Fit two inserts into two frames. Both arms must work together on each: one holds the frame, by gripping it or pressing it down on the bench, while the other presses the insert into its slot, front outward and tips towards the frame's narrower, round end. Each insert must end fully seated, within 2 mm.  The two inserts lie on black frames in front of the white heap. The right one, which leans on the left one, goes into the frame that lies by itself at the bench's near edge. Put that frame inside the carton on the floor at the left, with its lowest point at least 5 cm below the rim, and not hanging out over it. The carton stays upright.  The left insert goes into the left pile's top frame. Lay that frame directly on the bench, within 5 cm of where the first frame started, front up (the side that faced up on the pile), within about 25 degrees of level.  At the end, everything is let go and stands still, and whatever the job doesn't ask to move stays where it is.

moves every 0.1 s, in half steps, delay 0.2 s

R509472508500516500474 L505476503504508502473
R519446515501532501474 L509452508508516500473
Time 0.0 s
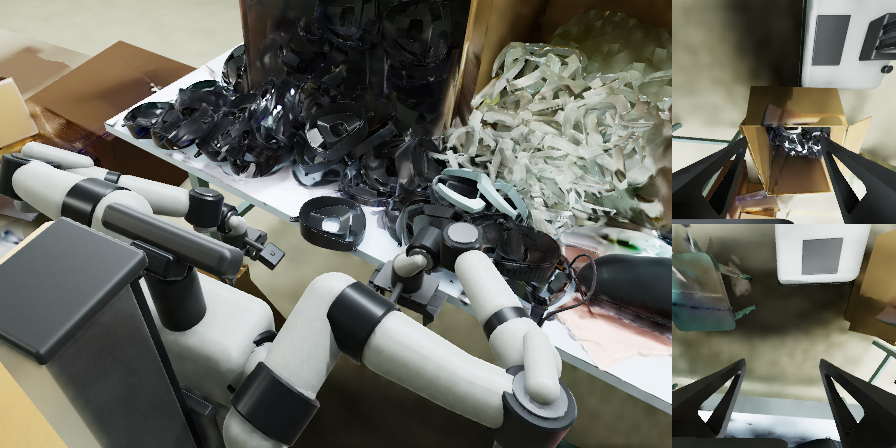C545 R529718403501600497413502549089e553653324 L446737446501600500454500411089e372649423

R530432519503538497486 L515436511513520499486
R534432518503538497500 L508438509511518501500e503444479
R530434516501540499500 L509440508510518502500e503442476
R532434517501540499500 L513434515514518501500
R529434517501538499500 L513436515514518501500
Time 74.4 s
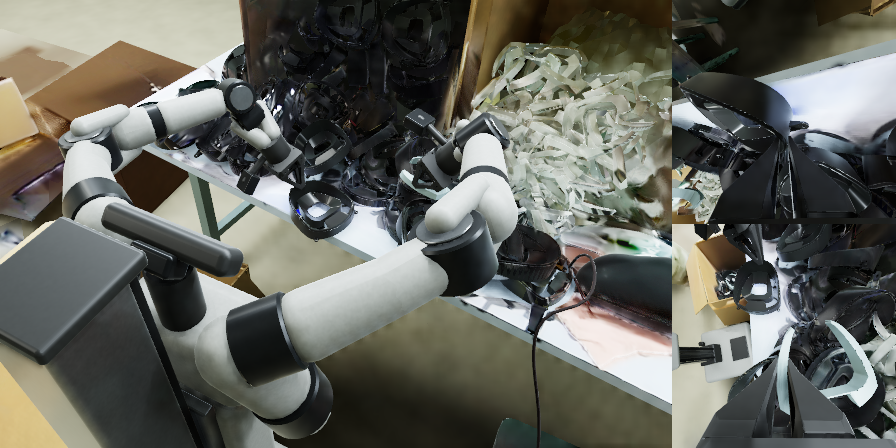C545 R535678452455582535567504575011e530615351 L479704481542591505443522579010e395645436

R475492499 L504494496500496500491
R475496499500502497490 L506496495
R473500500 L506494495500496497491
R472498501 L506494495
R470500500501502499490 L506494495500496497491
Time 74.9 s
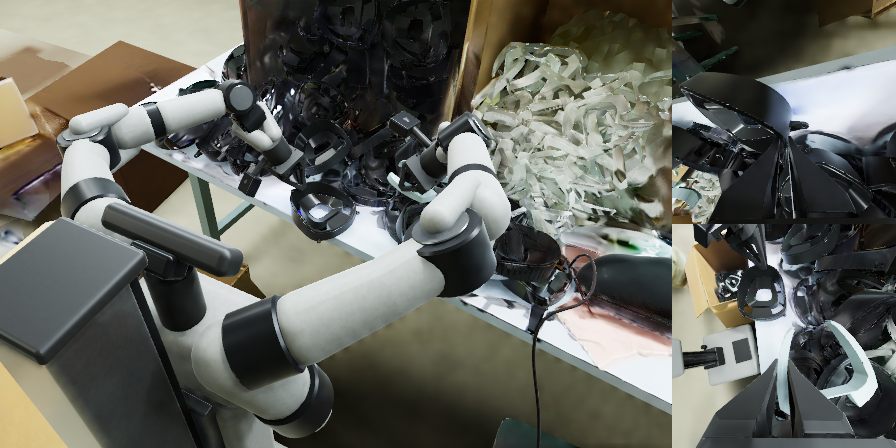C545 R529679451457583535568505573011e528614350 L479704480541591506441522578010e394644435

R472500498 L506496495
R470500500 L505494493500496497491
R474498501500502497490 L503494495
R473500500 L503494495500496500491
R470500500 L504494496
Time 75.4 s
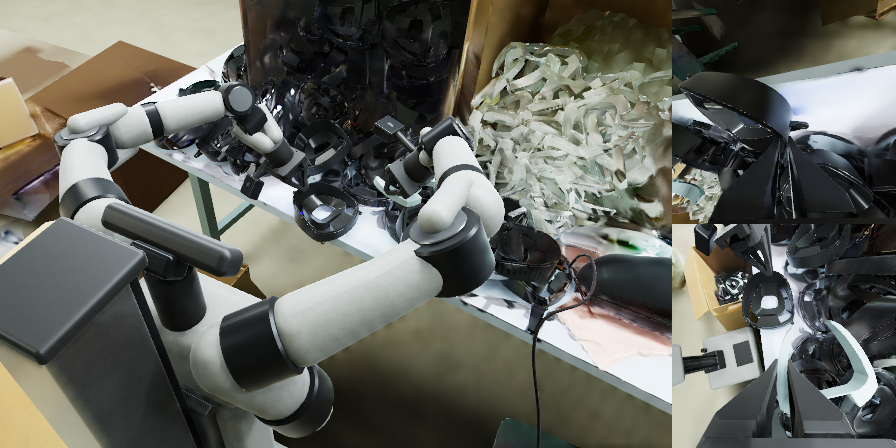C545 R522681451457583536570505572011e528613349 L480704479542590507440522576010e394643435

R467502500500500497490 L506494495500496497491
R470502500502502496490 L506496495
R470502500 L505494493500496497491
R469502498 L504494496
R470502500 L506494495500496500491
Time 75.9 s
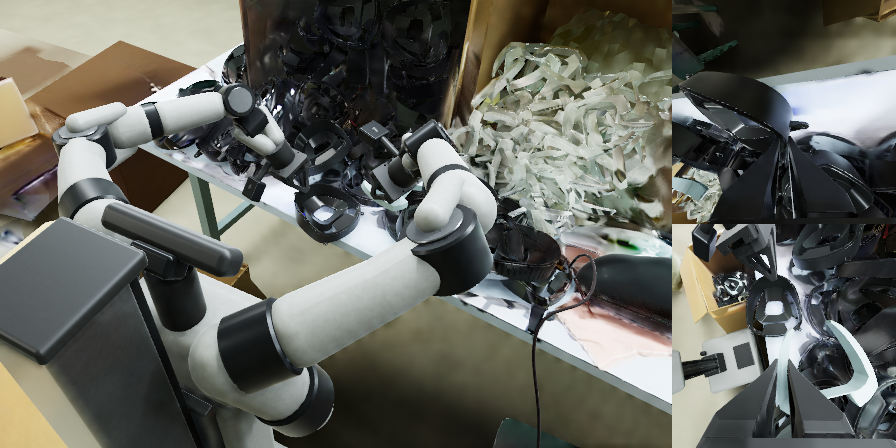C545 R516684451459583537571504571011e527612349 L481704478542590508438522575010e393643434

R473502500 L506494495
R472502498500502497490 L505494493500496497491
R472504498 L506496495
R467502500e504502502 L505494493499496499491
R470502500e504504502 L504494496500494500491
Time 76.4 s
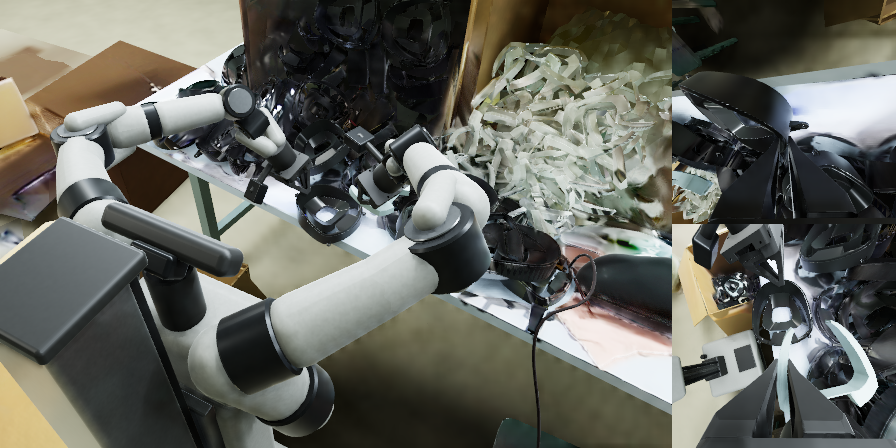C545 R509686450460584538572503570011e526612350 L482704477542590509436522573010e393642434

R469502501 L504494496
R473504500501502499490 L506494495500496497491
R469506498 L506494495
R470506500500500497490 L503494495500496497491
R473504503 L503496497
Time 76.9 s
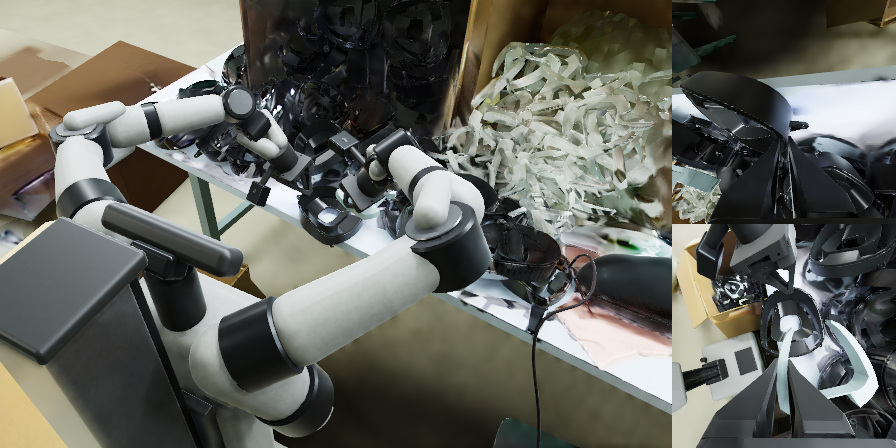C545 R502688450461584538572502569011e527613351 L483704476542590510434522571010e393641434

R470504505499500499490 L503498497
R470506508 L503500497
R470506508497500500490
R471502507 L502500496500498500491
R474500507499500501490
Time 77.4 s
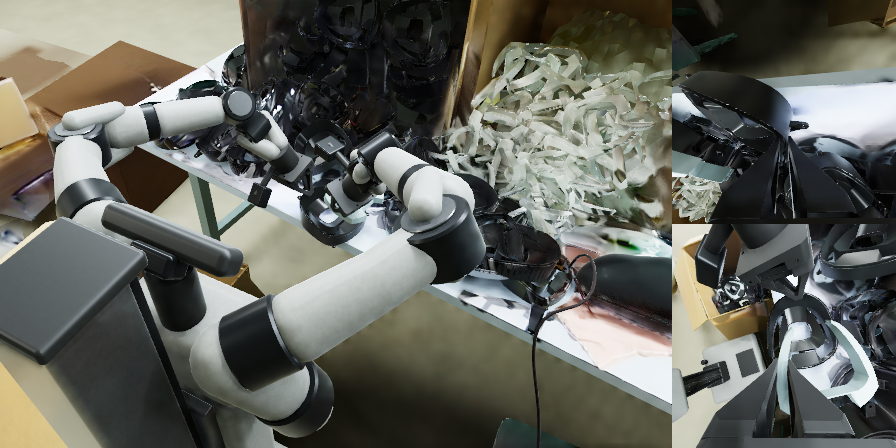C545 R496692451462584538573503568011e526613354 L483704475542590511433523571010e392641433

R480500507 L500502497
R483498508
R485496510
R489496512499500501490
R491498514
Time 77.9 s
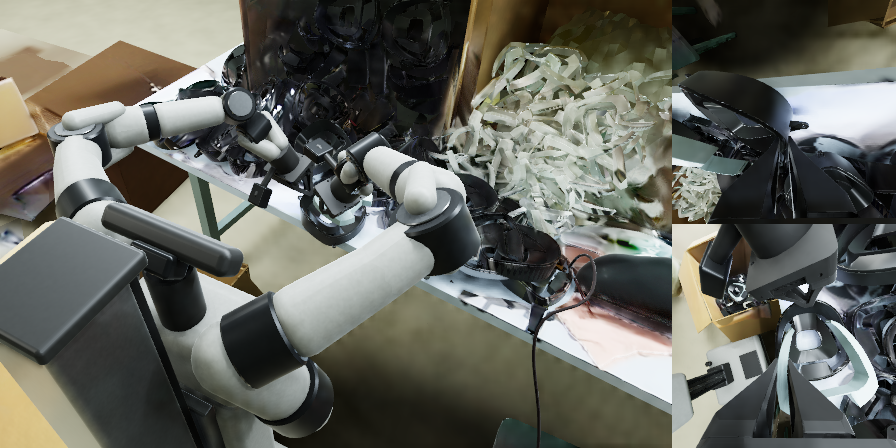C545 R491694452461585536573505568011e525614358 L483704475542590512432522570010e392641433

R491498511
R490496509497500500490
R492494512
R492494512499500501490
R491496508
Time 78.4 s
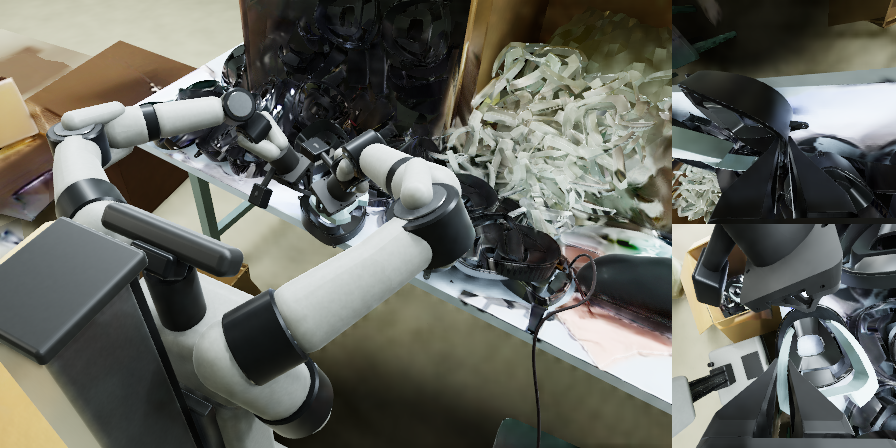C545 R489695454460585535573507568011e525615361 L484704475542590512432522570010e392641433

R491496508
R490494509
R493498507
R496500504
R497502503
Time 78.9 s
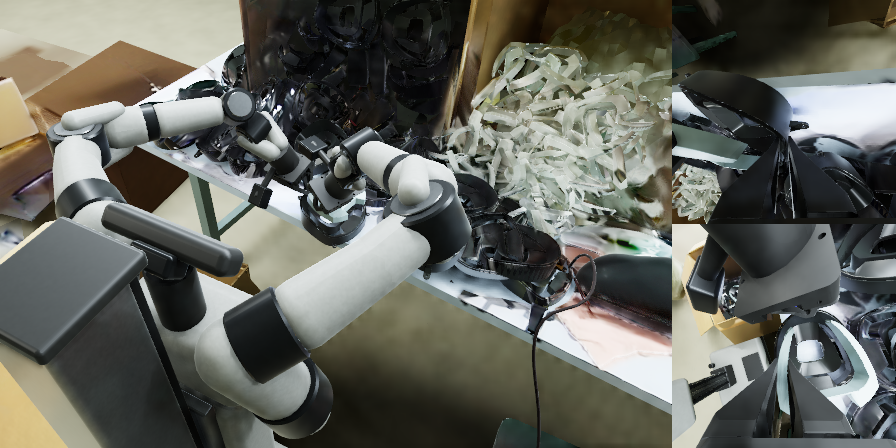C545 R488696455460585534573508568011e524616363 L484704475542590512432522570010e392641433

R498502504
R498502504e507508505
R497498505e507508502
R500496506
R503492503
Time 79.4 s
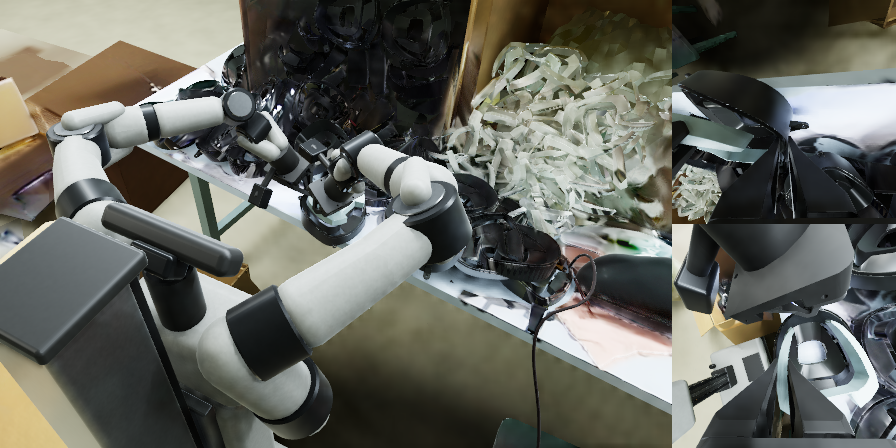C545 R488698456459585534574509567011e525617364 L484704475542590512432523570010e392641433

R501492501
R501492501
R501492501
R503492503
R501496501
hold
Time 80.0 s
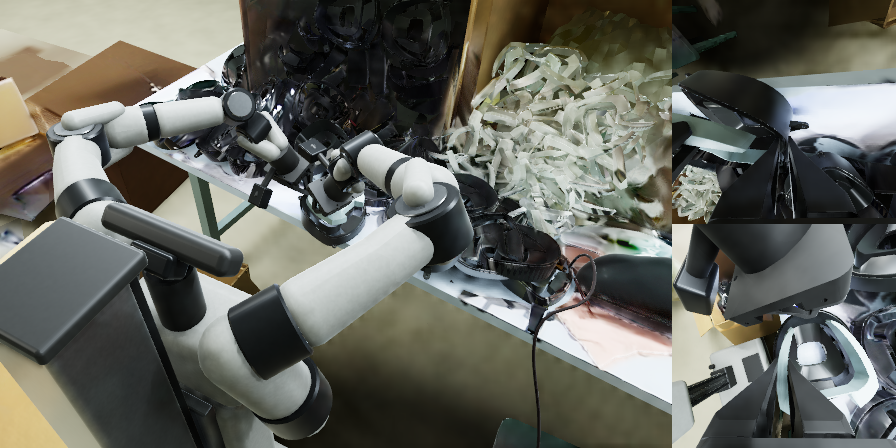C545 R488698456459585534574508567011e525617364 L484704475542590512432523570010e392641433

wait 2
R500502500499500501490
R500506500
R499510501497502503490
R497508500
R497510500498502504490
R497512500498504504490
R497514500497504505490
R494510500
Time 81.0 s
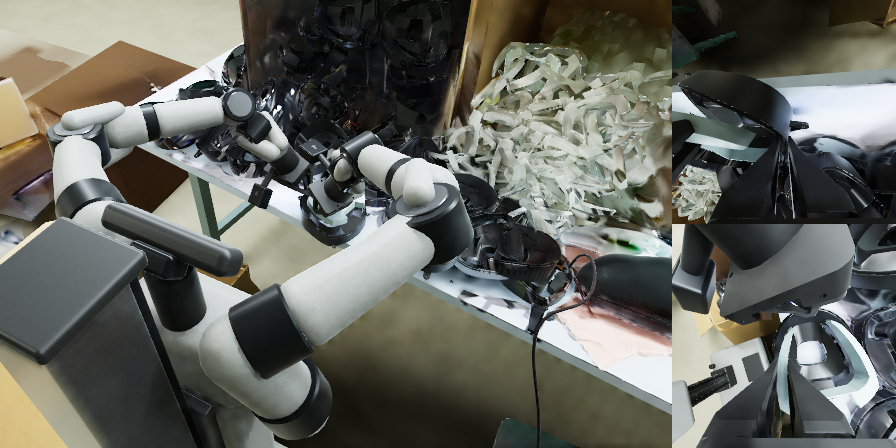C545 R488699456459585534574509567011e526618365 L484704475542590512432523570010e392641433

R496510501
R494510500
R496512501
R497512503
R498512504
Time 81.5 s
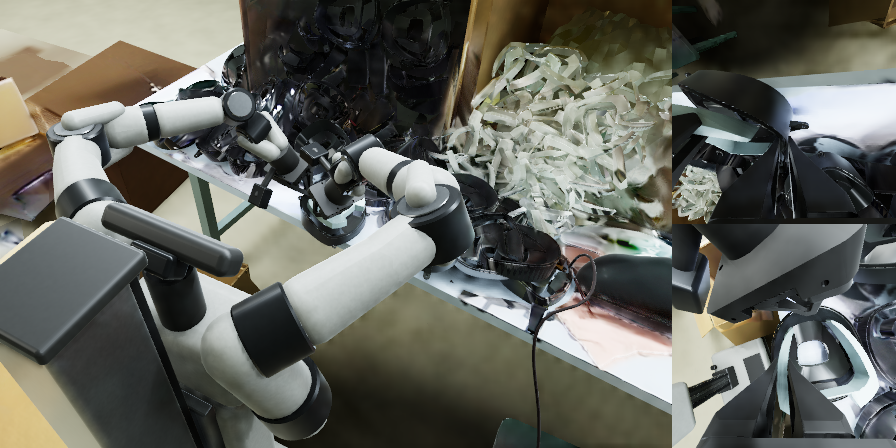C545 R488700456459585533575510566011e526619366 L484704475542590512432523570010e392641433

R500512506
R499510501
R495508497
R495506494501502499490
R496506496
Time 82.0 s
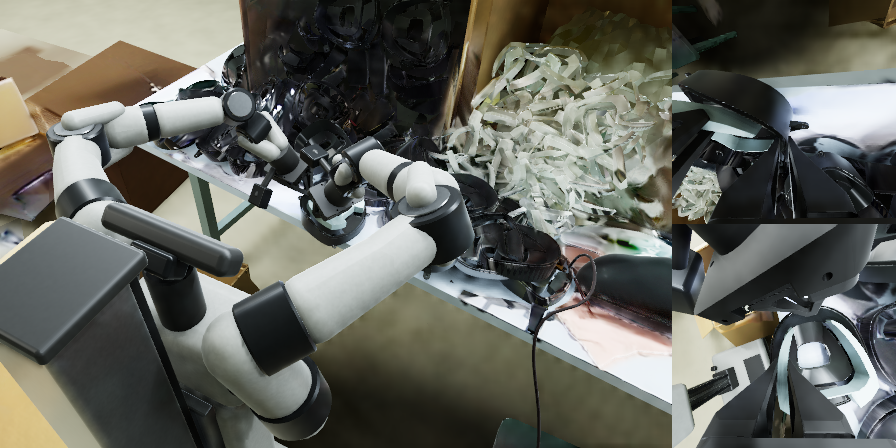C545 R488702457458584533575511566011e526620366 L484704475542590512432523570010e392641433

R493508495504500499490
R496508498510500496490
R497512497510500493490
R499508499507500496490
R499506501504500499490
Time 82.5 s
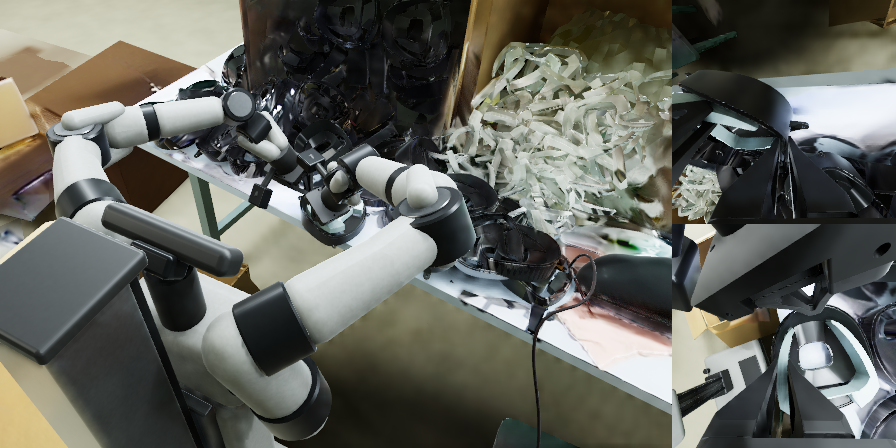C545 R487703456461584538575505566011e527620366 L484704475542590512432523570010e392641433

R497508503504500499490
R497508503
R494508503
R496506504
R494506503
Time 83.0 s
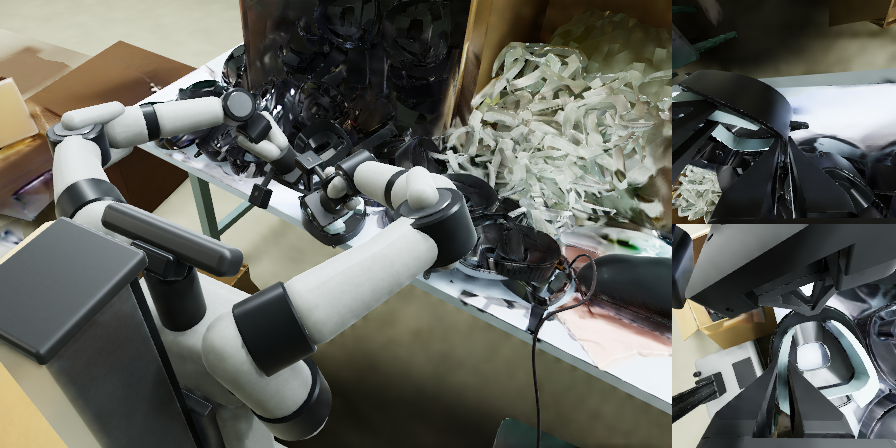C545 R487704456464584541576501565011e527620365 L484704475542590512432523570010e392641433

R493506501
R494506500
R494506500
R496506501
R499504501
hold
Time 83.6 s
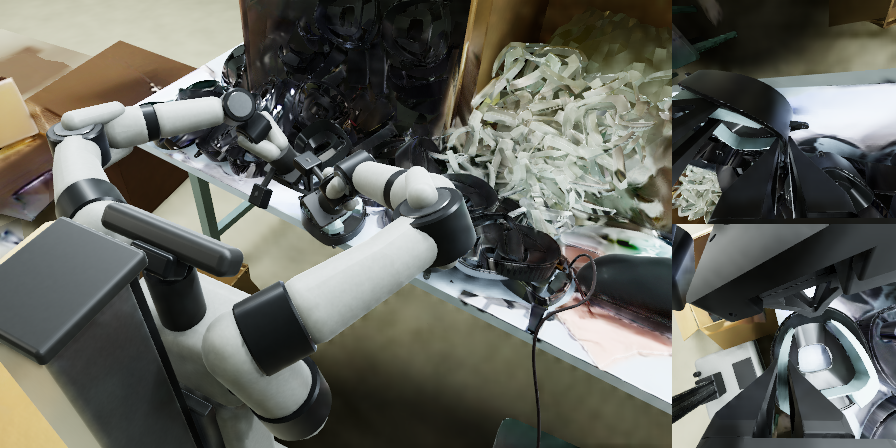C545 R486704457463584541575501566011e527620366 L484704475542590512432523570010e392641433

hold
hold
R499502499501500499514
R499502499501500499506
R500500500
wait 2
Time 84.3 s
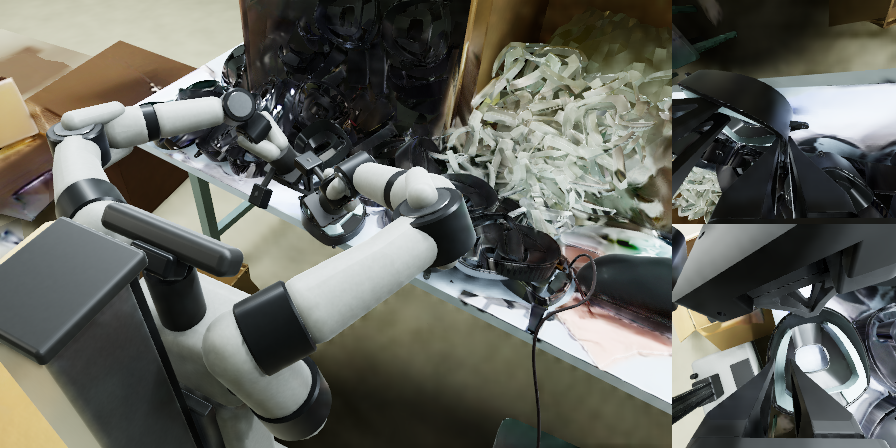C545 R487705457464583542576499565017e527620366 L484704475542590512432523570010e392641433

hold
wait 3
R500482500
R500466500
R513474499495500497500
R524484506492502494500
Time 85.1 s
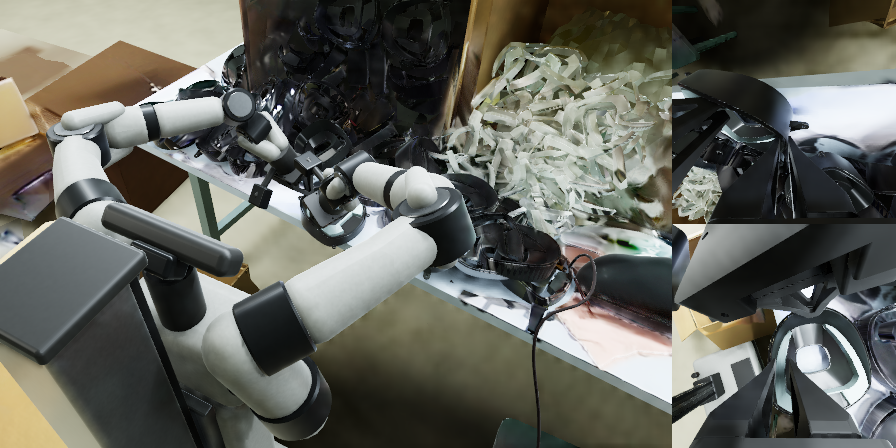C545 R487704457464584541575500566016e527620366 L484704475542590512432523570010e392641433

R535494506491502490500
R529494506492502491500
R525496507495500491484
R525498507495500491484
R524498506493500493500
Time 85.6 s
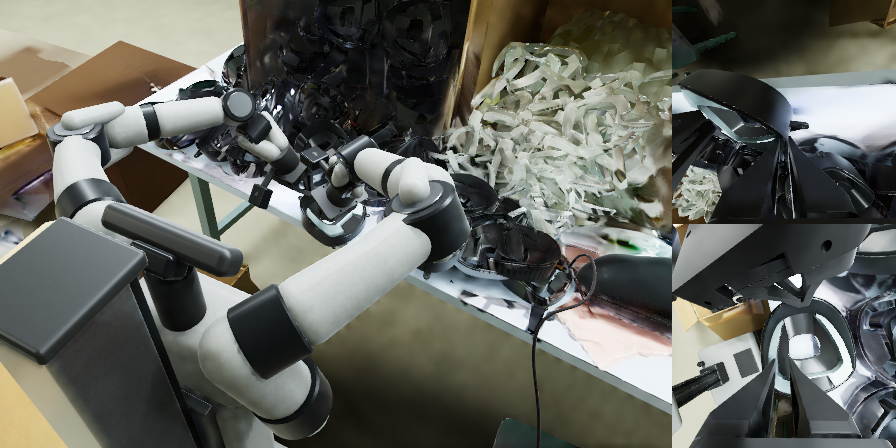C545 R492702456468588534575502566009e524618366 L484704475542590512432523570010e392641433

R522498507493502493500
R522498507496502493500
R515496505497500494500
R515496505497500494500
R517498507497500494500
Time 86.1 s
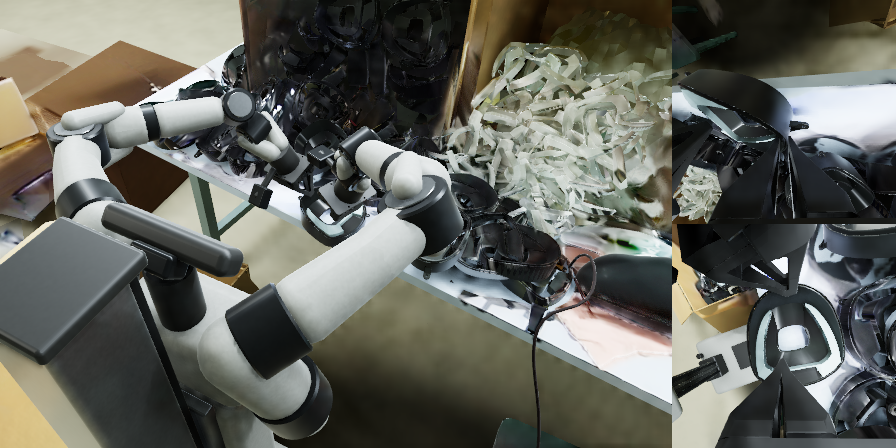C545 R496702456472592529575502566000e523617368 L484704475542590512432523570010e392641433

R515498505497500494500
R514498504
R515498505497502494500
R515498505497502494500
R514496506
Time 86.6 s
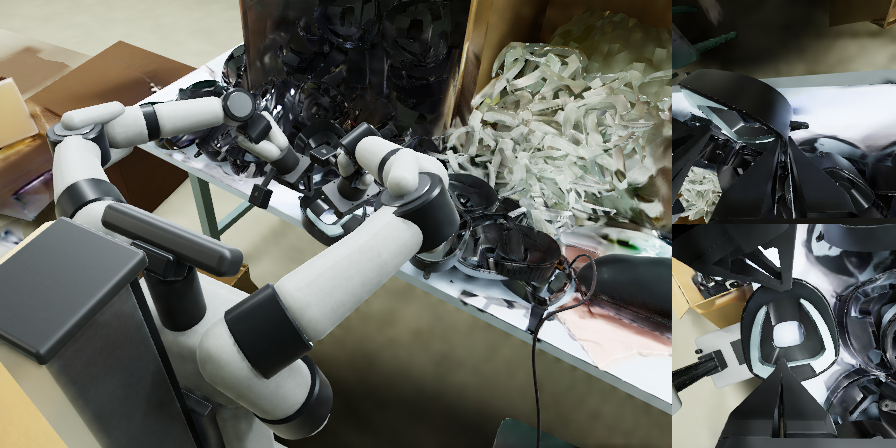C545 R499703457475593526575502566000e522617369 L484704475542590512432523570010e392641433

R512496505499500496500
R517498504497502494500
R515498505497502494500
R511498503
R510502502
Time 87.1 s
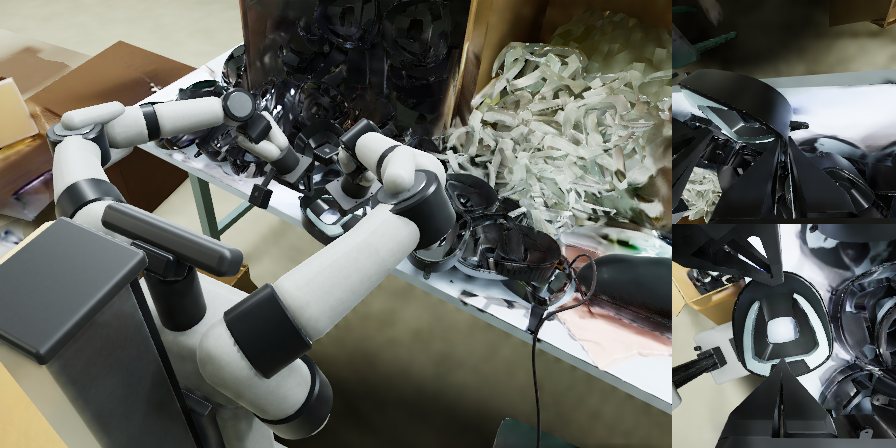C545 R501703457477594524575501566000e521617370 L484704475542590512432523570010e392641433

R507506502
R507508502
R505506503
R507506505
R507502505
